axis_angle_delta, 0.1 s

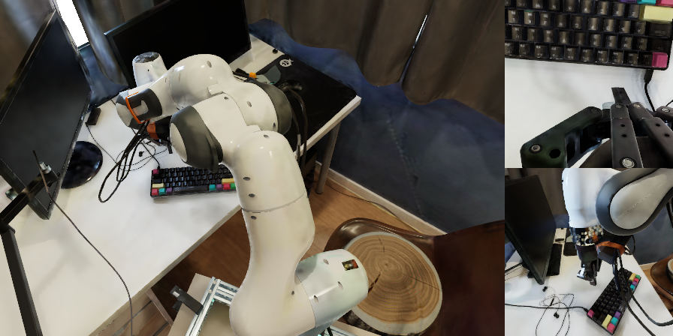R 539 -402 108, -4 8 -100, 86 51 1, 0. Camera 0 207 1044, 22 -55 -81, -93 -36 -1

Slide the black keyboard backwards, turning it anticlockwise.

position: 0.3 0.0 -0.4; rotation: 0.45 0.62 -0.64 1.5; gripper: 0.0
